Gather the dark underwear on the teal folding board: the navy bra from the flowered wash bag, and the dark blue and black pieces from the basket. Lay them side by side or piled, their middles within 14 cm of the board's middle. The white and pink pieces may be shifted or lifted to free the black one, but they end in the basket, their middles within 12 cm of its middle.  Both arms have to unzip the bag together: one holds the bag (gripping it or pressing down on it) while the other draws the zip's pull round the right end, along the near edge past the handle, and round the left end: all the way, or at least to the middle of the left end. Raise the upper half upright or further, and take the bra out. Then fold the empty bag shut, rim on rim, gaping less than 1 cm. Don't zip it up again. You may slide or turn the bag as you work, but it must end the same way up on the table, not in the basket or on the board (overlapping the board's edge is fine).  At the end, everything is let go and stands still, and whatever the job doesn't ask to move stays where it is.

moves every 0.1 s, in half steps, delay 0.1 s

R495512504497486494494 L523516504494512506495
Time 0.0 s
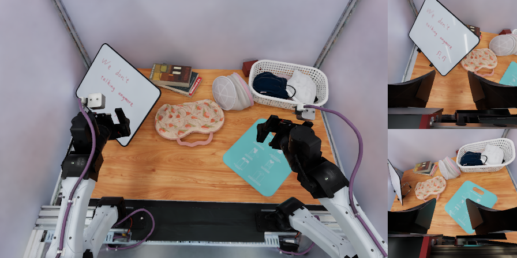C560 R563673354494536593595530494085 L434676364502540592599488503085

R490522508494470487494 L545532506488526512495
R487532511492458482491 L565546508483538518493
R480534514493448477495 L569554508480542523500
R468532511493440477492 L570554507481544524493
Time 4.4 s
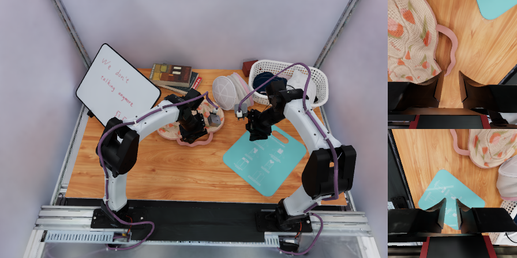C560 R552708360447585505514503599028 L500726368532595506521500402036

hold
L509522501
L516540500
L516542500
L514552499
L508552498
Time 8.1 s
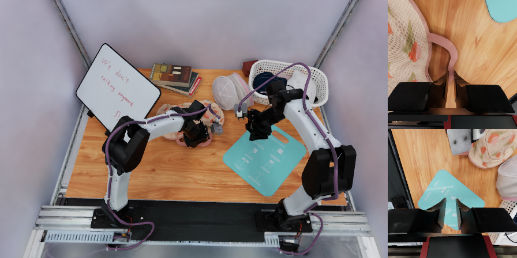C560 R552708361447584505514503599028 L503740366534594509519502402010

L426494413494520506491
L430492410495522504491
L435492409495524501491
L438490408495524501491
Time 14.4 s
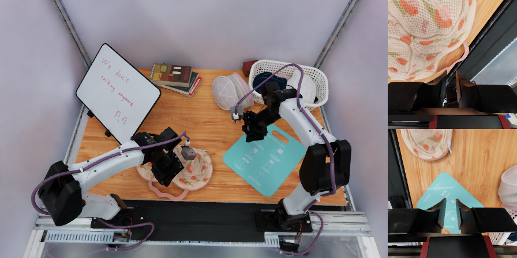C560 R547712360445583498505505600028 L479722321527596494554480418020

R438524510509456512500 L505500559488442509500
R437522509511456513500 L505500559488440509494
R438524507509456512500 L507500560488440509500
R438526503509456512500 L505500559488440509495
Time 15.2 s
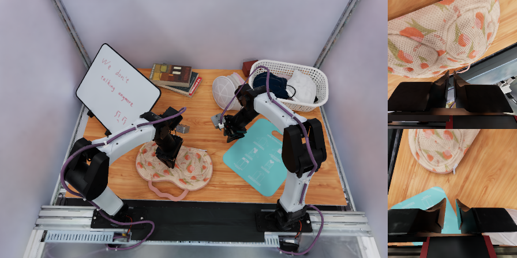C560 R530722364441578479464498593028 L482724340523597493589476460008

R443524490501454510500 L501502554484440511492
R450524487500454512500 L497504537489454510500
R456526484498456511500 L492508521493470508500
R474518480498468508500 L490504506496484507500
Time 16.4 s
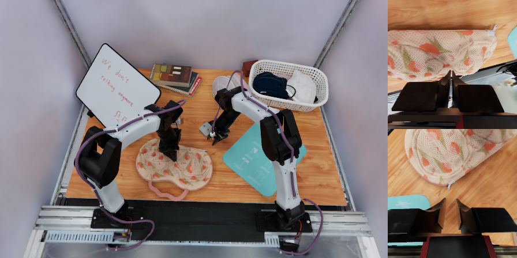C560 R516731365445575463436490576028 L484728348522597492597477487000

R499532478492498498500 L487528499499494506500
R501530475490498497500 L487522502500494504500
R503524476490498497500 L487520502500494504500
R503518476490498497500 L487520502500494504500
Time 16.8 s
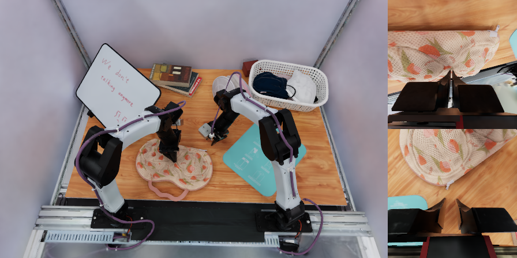C560 R515733365444575464435489576028 L484730348522597492597477487000

R505516475490500497500 L487520502500494504500
R505514475490500497500 L487520502500494507500
R505514475490500497500 L488518500500496507500
R503510479492500498500 L491516499500498507500
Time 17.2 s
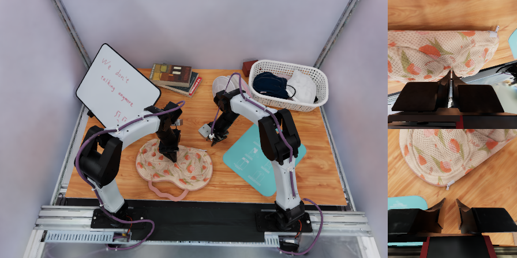C560 R515734364445575463435489576028 L484730348523597491597476489000

R502504485 L491516499500498507500
R501502491 L491516499500498507500
R502500497 L490516501500498507500
L491516499500498507500
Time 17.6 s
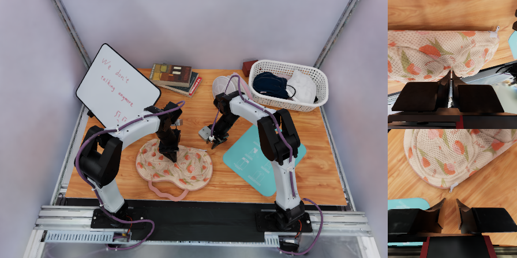C560 R516735362445574461435492576028 L484730348523597491597476489000

L491516499500498507500
L491516499500498507500
L491516499500498507500
L491516499500498507500
L491516499500498507500
R494506494 L491516499500498507500
R489512491 L490516501501498505500
R481518489 L491516499500498507500
R475518492 L491516499500498507500
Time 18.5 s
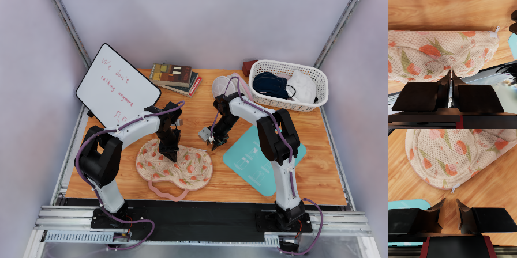C560 R516737360446574460435494576028 L484730348523597491597476489000

R478512498 L491516499500498507500
R481506501 L491516499500498507500
R483500502 L490516501500498507500
R480498498 L491516499500498507500
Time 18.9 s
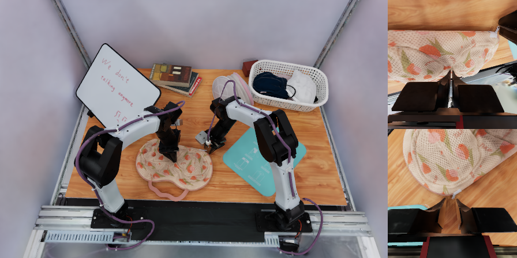C560 R513739358446574459435495576028 L484730348523597491597476489000

R478496494 L491516499501498505500
R480494495505498503500 L491516499500498507500
R477496491505496503500 L491516499500498507500
R477496489505496503500 L491516499500498507500
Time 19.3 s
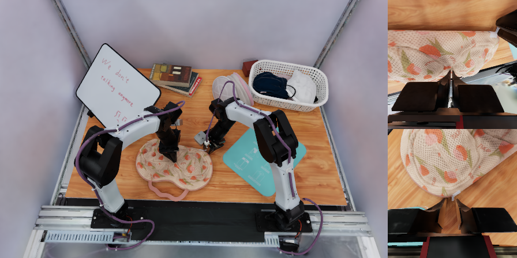C560 R512740358446574460436495577028 L484730348523597491597476489000

R480496491505496503500 L490516501500498507500
R488496497506498501500 L491516499500498507500
R492496502506498501500 L491516499501498505500
R493496500506498501472 L490516501501498505500
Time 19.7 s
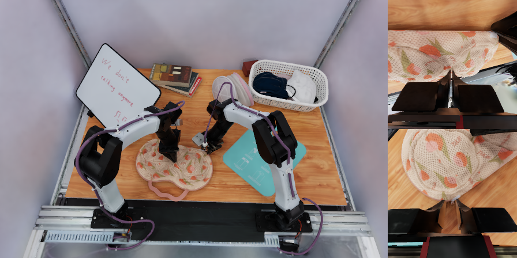C560 R510740356446573459436495577028 L484730348523597491597476489000

R493496500506498501472 L491516499500498507500
R493496500506498501482 L491516499501498505500
R496494500504498500490 L490516501500498507500
R496496500504496500490 L491516499500500507500
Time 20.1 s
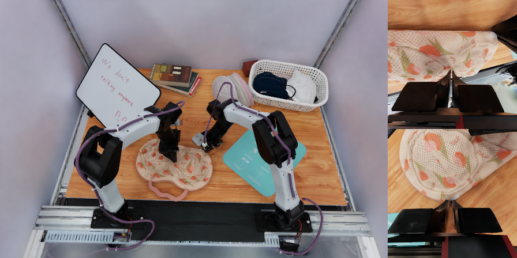C560 R510740357445574460436494577011 L484730348523597491597476490000

R497496498504496500490 L491516499500500507500
R497496498 L490516501501500505500
R497496498 L490516501501500505500
R496496500 L491516499501500505500
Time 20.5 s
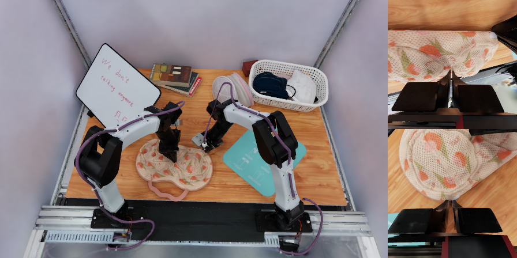C560 R510740357445574461436493577011 L484730348523597491597476490000

R496496500 L491516499500498507500
R496496500 L490516501500498507500
R496496500 L490516501501500505500
R496496500 L490516501501500505500
R497496498 L490516501501500505500
R497496501 L491516499500500507500
R497496501 L491516499500498507500
R497496501 L490516501501498505500
R497496501 L490516501501500505500
R497496501 L490516501501500505500
R516496493495506501490 L490516501503500506500
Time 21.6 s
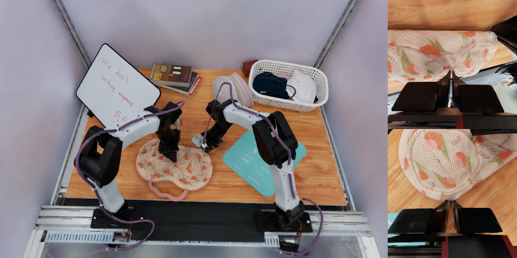C560 R510740357446575461435493576011 L484730348523597491597476490000

R533494487490510501490 L490516501502500508500
R542494476487526499490 L490516501502500508500
R549494468484540500490 L490516501503500506500
R546496462479552500490 L490516501503500506500
R540498459477558500490 L492516502503500506500
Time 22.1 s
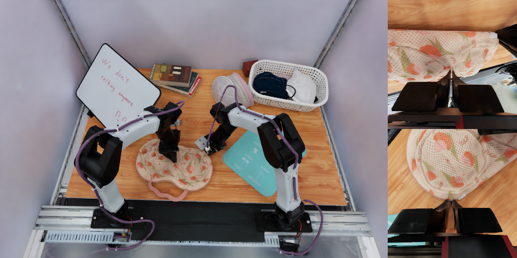C560 R514739353444575464440493579011 L484730347523597491597476490000

R533500456475560499490 L491516504503500506500
R529504454475562499490 L491516504503500506500
R524506451476564502490 L488516505504500509500
R518506453478566501490 L490516506504500509500
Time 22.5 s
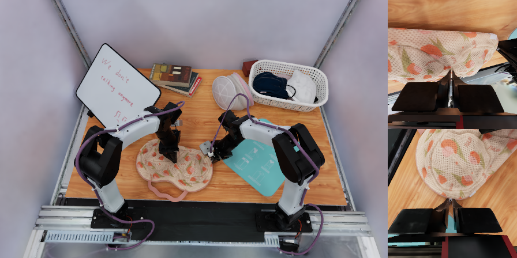C560 R517738344437573474458495590011 L484730347524597490596475490000

R514506457482570503490 L490516506504500509500
R509508461485572503490 L490516506504500509500
R504510465486574501490 L490516506504500509500
R502512473489576498490 L488516505504500509500
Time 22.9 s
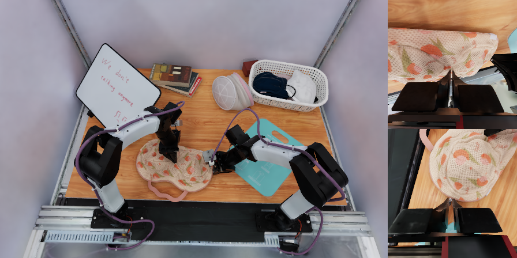C560 R517737333430570486479498598011 L484730347524597490596475490000

R499514478489578498490 L488516505505500507500
R498514483490582497490 L487516506504500509500
R496514491490582497490 L487518506506500510500
R496514495490584497490 L486516508506500510500
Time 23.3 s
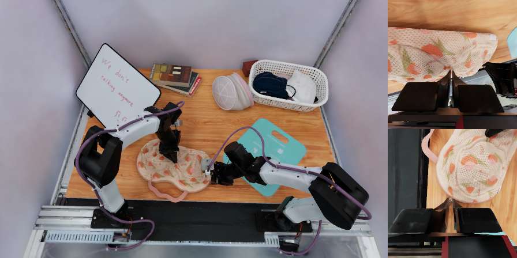C560 R514736323428569502502499600011 L484730347525596490596474491000

R497518501490586497490 L484518507506500510500
R498520503490588497490 L484518507506500510500
R499520509492588498490 L484516507506500510500
R500520512492588498490 L483516509507500511500
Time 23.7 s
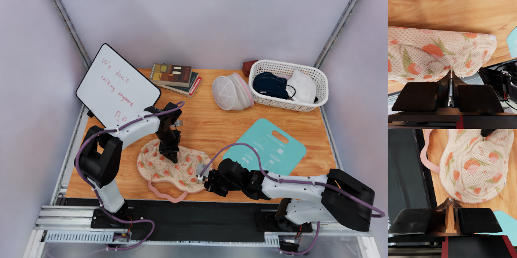C560 R510736318431570520527499596011 L485730347525596489596474491000

R497520512493588500490 L485516510507500511500
R494520515493588500490 L484516511507500511500
R487516518495584501490 L483516513509500512500
R488510521496578502490 L482516515509500512500
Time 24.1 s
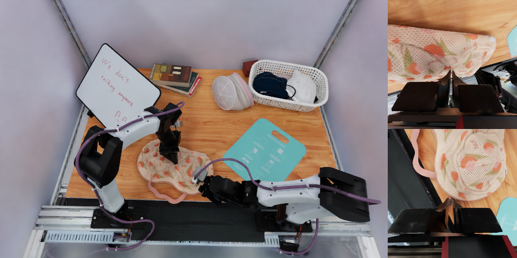C560 R507737315441571539553498585011 L485730346525596488596473491000

R490508524498568503490 L482516515509500512500
R493506528500560504490 L482516515509500512500
R491504527500554504490 L484516516509500512500
R489502526501548505490 L484516516509500512500
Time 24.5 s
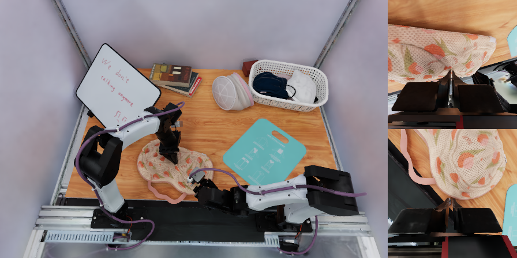C560 R504738314452572550571498571011 L485730346525596488596473491000

R486500524501546505490 L484516516509500512500
R486500524503542506490 L484516516509500512500
R489500526503536506490 L484516516509500512500
R495502527505530507490 L484516516509500512500
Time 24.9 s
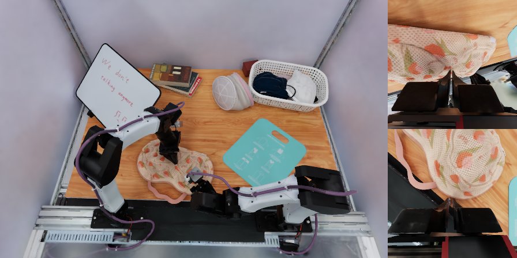C560 R502738314459573555579498562011 L485730346525596488596474491000

R497500528505524507490 L484516516509500512500
R497500528506522506490 L484516516509500512500
R497500528506520506490 L484516516509500512500
R497500528506520506490 L484516516509500512500
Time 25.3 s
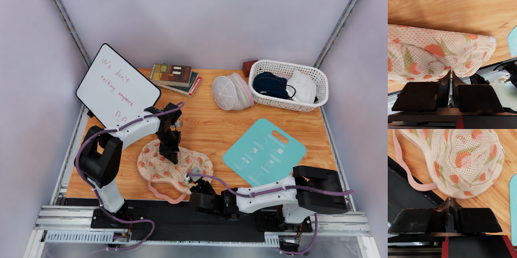C560 R502739314461572557581499558011 L485730346525596488596474491000

R496500526506518506490 L484516516509500512500
R497496524506514506490 L484516516509500512500
R497492521506510506490 L484516516509500512500
R497492517505506503490 L484516516509500512500
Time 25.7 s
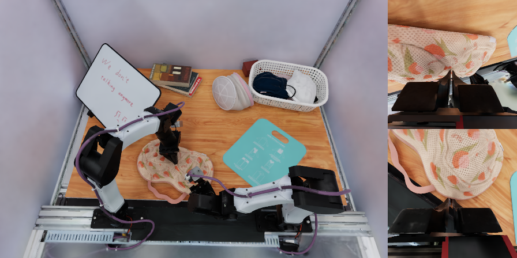C560 R502739315463572558584499555011 L485730346525596488596474491000

R496492514505504503490 L484516516509500512500
R496492514505504503490 L484516516509500512500
R497494512 L485516514509500512500
R496494511 L485516514509500512500
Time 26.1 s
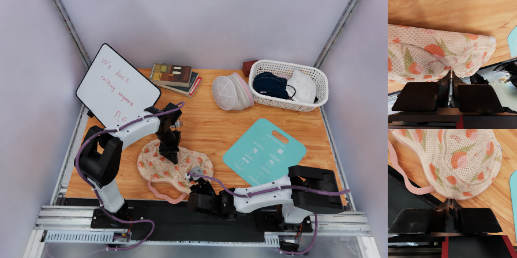C560 R502739315463572559584499554011 L485730346525596488596474491000

R497494510 L485516514509500512500
R496494507 L485516514507500511500
R497494505 L485516514507500511500
R497494505 L485516514507500511500
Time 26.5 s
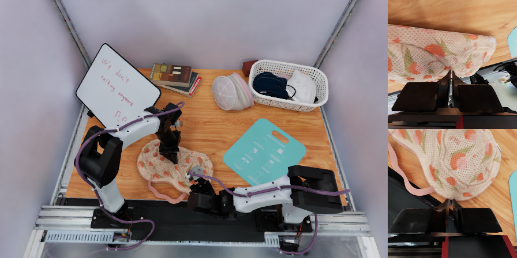C560 R502739316463571560585499553011 L485730346525596488596474492000

R498496503 L485514514507500511500
R498496503 L485516514507502511500
R498496503 L485514514507500511500
R498496503 L485514514507500511500
R498496503 L485516514507500511500
R499496502 L485514514507502511500
R499496502 L484516511507502511500
L486514512507500511500
L484514511507500511500
L486514512507502511500
L484514511507502511500
R499498502500500500514 L477486507507500511500
R497498501500498500508 L470456503507502511500
R497498501500498500507 L470452503507502511500
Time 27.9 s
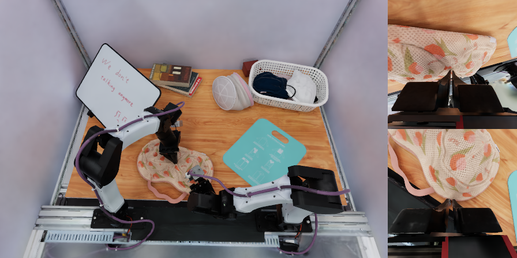C560 R501738317463569562585499552020 L484730347524597490597475491000

R514490480 L465444484513498510514
R529486454493496496500 L467434465518494506507
R532482458477502496500 L465434445527490505508
R532486470460508493500 L466446431533486508500
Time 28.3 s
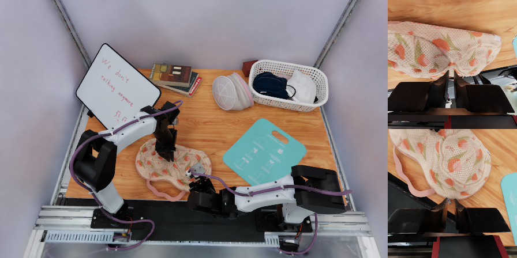C560 R501734318462566565586500550019 L479726347517599499598483491008

R528498491446516489495 L468464423534482509508
R528508496436516486495 L471476427536480510506
R529516487430514485494 L470480436539476509509
R528520477427510485500 L469478442542474508506
